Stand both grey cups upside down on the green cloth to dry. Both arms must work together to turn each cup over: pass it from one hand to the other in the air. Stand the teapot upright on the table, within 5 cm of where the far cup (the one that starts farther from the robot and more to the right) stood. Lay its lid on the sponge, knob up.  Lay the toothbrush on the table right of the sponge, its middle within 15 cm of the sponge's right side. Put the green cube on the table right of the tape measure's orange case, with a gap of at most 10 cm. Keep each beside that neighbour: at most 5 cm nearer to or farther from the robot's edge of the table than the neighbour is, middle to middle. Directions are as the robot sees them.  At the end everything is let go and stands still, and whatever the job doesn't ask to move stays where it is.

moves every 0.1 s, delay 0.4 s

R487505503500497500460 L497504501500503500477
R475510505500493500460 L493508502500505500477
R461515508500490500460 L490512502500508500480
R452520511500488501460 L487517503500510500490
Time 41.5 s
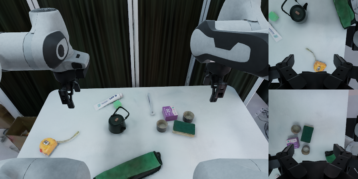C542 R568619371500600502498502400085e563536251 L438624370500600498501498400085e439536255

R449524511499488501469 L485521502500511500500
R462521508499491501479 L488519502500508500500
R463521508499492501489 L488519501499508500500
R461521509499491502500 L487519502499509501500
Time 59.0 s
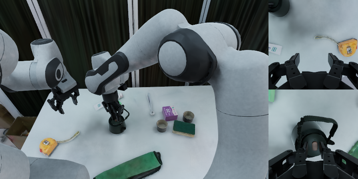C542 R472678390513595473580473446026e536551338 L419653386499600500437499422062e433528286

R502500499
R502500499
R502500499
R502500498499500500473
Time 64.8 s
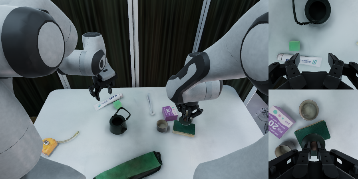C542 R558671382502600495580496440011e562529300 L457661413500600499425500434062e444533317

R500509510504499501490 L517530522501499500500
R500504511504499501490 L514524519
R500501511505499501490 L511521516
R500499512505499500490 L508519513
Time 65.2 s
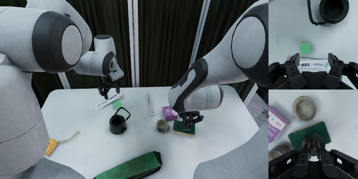C542 R559680380501600496580497440011e563530307 L465668420500600499423499437062e448537326

R500498511505500500490 L507518511
R501498511504500500490 L506518509501498499500
R501498511504500500490 L506518509
R501498511504500500490 L506518509
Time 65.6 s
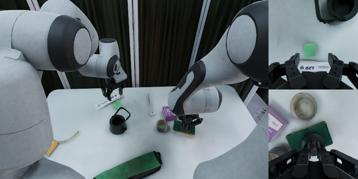C542 R559683380500600496580497440011e563531311 L468673423499600499422498438062e451540332

R500497511504499500490 L506515509
R500496511504499500490 L506513509
R500496511504499500490 L505510509502498499500
R500495511504499500490 L505508509502498498500
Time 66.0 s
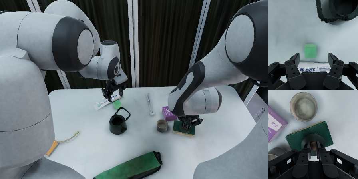C542 R559684380500600496580498440011e563531312 L468676423499600498422498438062e451541333

R500495511504499500490 L505508509502498498500
R501496509503499500490 L505508508
R501496507 L504508507
R501498504 L502506505
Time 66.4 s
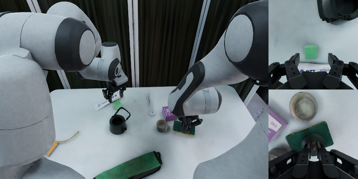C542 R559684380500600497580498440011e563532312 L468678423499600498422498438062e452542335

R501498502 L500503504
hold
hold
L500498499
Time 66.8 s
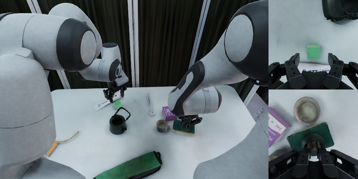C542 R559683383500600499580499440011e563532312 L469679424500600500422500437062e452543336

L501498498
L501499498
L500499498
L499499498
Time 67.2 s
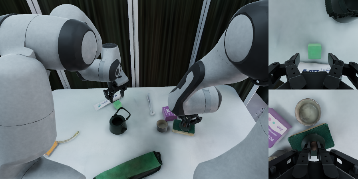C542 R559683383500600500581500441011e563532312 L469680426501600500423500437062e452544337

L499499498
L499499498
L499499498
R500500499500500500540 L499508498
R500500499500500500540 L498516498
R500500499500500500540 L498522498
R500500499500500500540 L498522499
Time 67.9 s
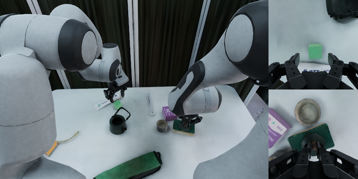C542 R559683383500600500581500441011e563532312 L469680426501600500423501436062e452544337

R500500499500500500540 L499522499
R500500499500501500540 L499519500
R500500499500500500536 L500516501
R500500499500500500527 L500515501
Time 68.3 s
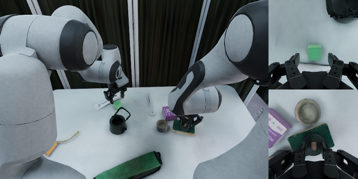C542 R559683383500600500581500441035e563532312 L469683425500600500423500436062e452545338

R500500499500500500518 L501514501
R500500499500500500509 L501514502
L501514502
L501512502
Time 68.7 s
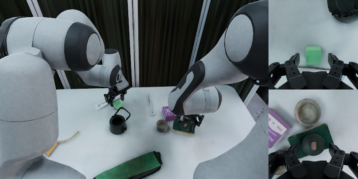C542 R559683383500600500581500441071e563532312 L469687425500600499423500436062e453547341

L500509503
L501506503
L501504503
L501504503
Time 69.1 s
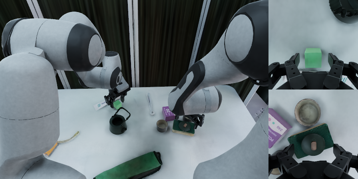C542 R559683383500600500581500441084e563532312 L469690425500600500423500436062e453548342

L501504503
L501504503
L500503503
L500502503
L500501502
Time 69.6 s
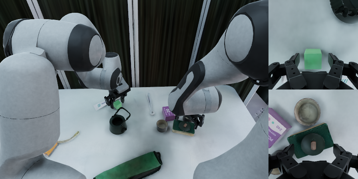C542 R559683383500600499581500441084e563532312 L469691424500600500423500436062e453549343

hold
hold
hold
hold
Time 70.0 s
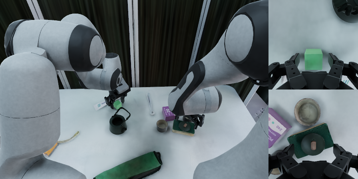C542 R559683383500600499581500441084e563532312 L469692425500600500423500436062e453549343

L500499500500500500460
L500499500500499500460
L500499499500499501460
L500500499500500501460
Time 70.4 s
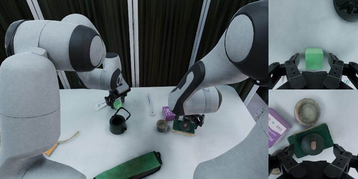C542 R559683383500600500581500441084e563532312 L469692425501600500423500436062e453550344

L500500499500500501460
L500500499500500501470
L500500499500500501472
L500500499500500501472
